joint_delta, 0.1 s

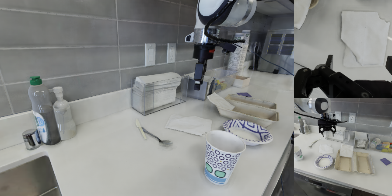R joints 10 6 -16 -119 2 125 -34, 563 -53 156, 0 0 -100, -44 90 0, 88. Camera 232 488 340, 72 -59 -36, -63 -78 1

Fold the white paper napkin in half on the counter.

done
